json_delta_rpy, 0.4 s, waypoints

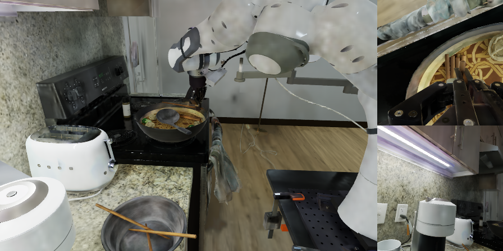R 465 -511 132, -3 -19 -98, 44 88 -18, 7. Camera 462 489 491, 4 -91 -41, -100 -5 0

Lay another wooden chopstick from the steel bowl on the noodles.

{"arm": {"position": {"x": 7.0, "y": -9.6, "z": -31.5}, "rotation": {"roll": -0.5, "pitch": 0.9, "yaw": 0.1}, "grip": 0.00}}
